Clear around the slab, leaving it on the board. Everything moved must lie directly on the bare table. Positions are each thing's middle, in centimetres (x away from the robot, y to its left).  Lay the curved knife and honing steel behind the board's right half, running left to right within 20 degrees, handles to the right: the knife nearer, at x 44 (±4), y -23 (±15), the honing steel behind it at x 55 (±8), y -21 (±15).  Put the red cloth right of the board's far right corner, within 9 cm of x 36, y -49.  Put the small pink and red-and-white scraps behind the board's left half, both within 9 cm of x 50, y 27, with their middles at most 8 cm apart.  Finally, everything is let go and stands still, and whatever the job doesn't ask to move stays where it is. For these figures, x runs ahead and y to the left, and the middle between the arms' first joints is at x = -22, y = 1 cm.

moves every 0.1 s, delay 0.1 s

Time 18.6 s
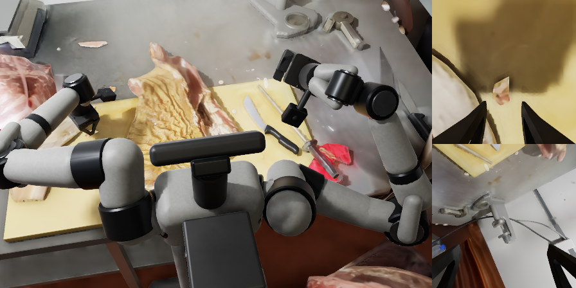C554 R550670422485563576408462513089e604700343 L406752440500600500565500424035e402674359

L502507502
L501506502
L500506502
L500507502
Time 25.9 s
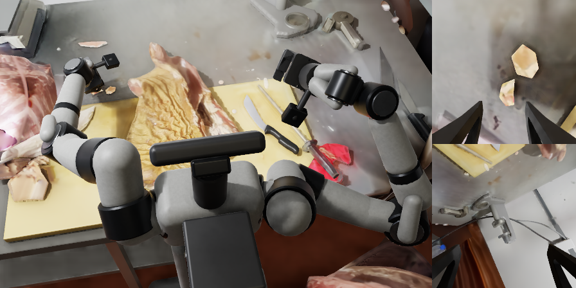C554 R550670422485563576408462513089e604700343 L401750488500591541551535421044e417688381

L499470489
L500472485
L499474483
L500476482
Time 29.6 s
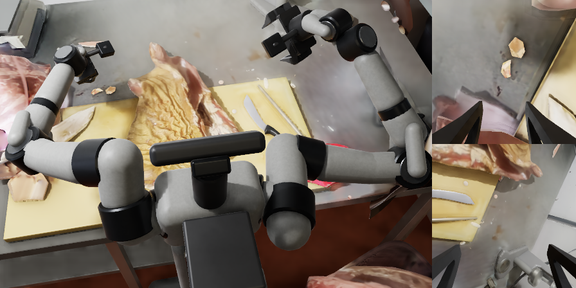C554 R538677455452579538450440563089e606684370 L402732480500591542550536422044e408679370

R497511519486511504500e498479512
R500512517487512503500e498479510
R502515514487512502500e498479508
R505518512487513501500e498479506
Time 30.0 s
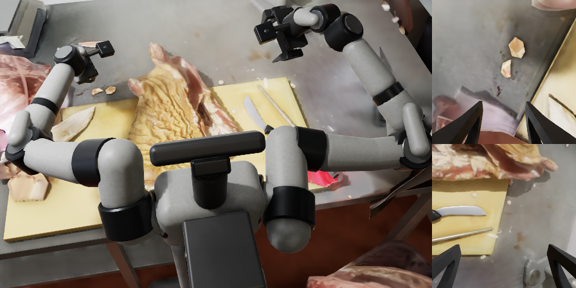C554 R537684460453584528462452580089e605678374 L402732480500591542550536422044e408679370

R508520509487514500500e497478505
R510520506487515498500e497478503
R513522503487515497500e497479502
R516521500489515496500e497480500
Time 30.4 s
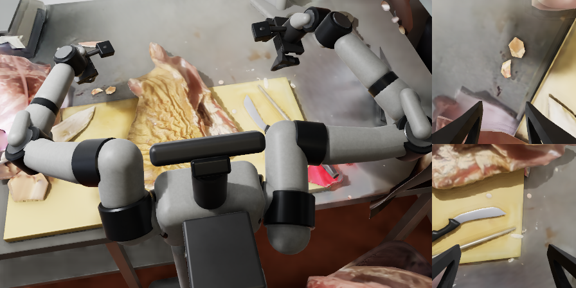C554 R539698462458590515481476595089e604669376 L402732480500591542550536422044e408679370

R519520498489515495500e497480498
R521522494489515494500e497480497
R523520491490516494500e497482495
R525518489491516493500e498482493
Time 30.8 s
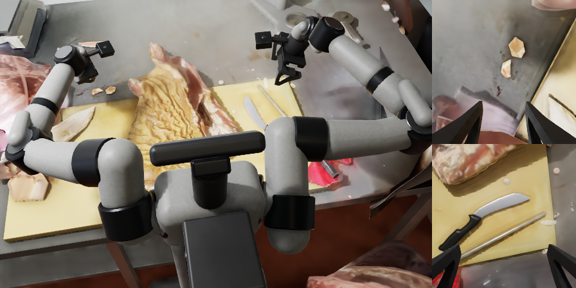C554 R547709458467594505501495600089e603662376 L402732480500591542550536422044e408679370

R527518487491515493500e497483493
R527518484492514493500e498485492
R528516484493514492500e498487492
R526514482493513492500e497487492
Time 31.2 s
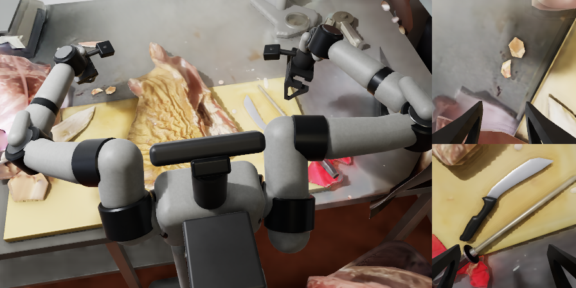C554 R557718451477597498521507597089e602656373 L402732480500591542550536422044e408679370

R524513481493512493500e498489492
R525509483495511493500e498490492
R524508484495510493500e498491492
R522507484495509494500e498492493
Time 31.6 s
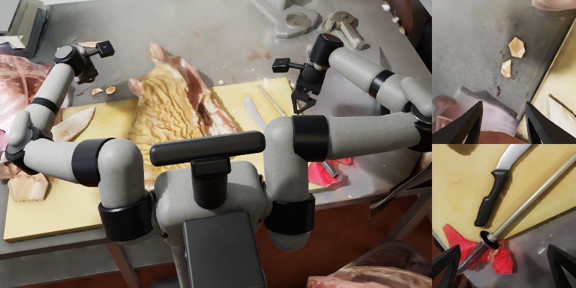C554 R566724442485598490536515592089e602653370 L402732480500591542550536422044e408679370

R518506486496508495500e499494493
R515504488498507495500e499494494
R514502491499506496500e499495494
R511502493498504497500e500497496
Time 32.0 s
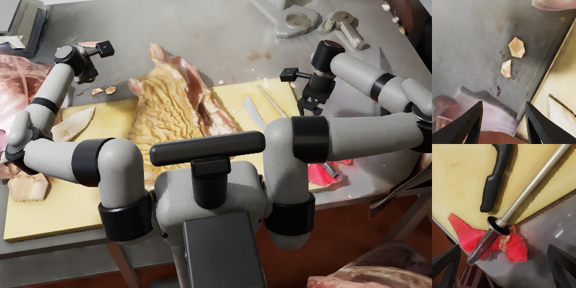C554 R571727437490598485545518587089e601650368 L402732480500591542550536422044e408679370

R507501497499503498500e500498498
R505500499e500499499
R503499500
hold
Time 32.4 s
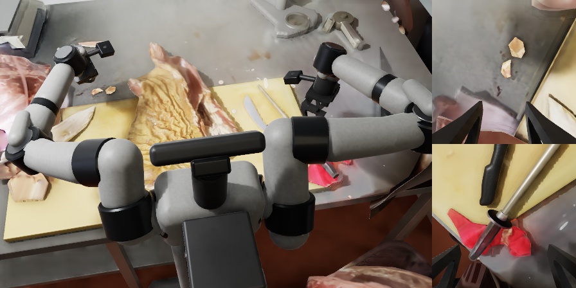C554 R573727436491598485548518586089e601650367 L402732480500591542550536422044e408679370

hold
hold
R500507501500507499460
R498513502500514499460
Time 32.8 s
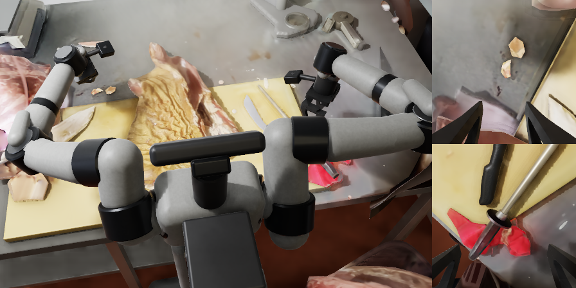C554 R573727436491599485550517585082e601650367 L402732480500591542550536422044e408679370

R494517503500516501470
R494517504500516501490
R496517504500517500500
R495517504500517500500
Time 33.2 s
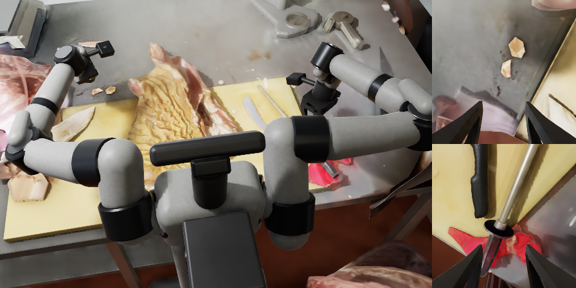C554 R572734437488599489571516568044e601655372 L402732480500591542550536422044e408679370

R495520503500516501500
R495522503500516500500
R496523501500513500500
R495522501500508501500
